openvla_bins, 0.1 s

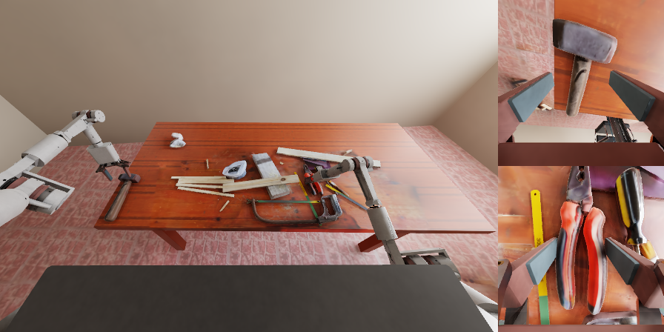R 343 84 917, -5 28 96, 99 -11 8, 65. L -648 61 857, 6 80 60, 97 -20 17, 78. Base. Camera 768, 0 -64 -77

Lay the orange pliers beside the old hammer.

127 128 125 127 128 127 78 128 128 128 128 128 128 255 128 128 128
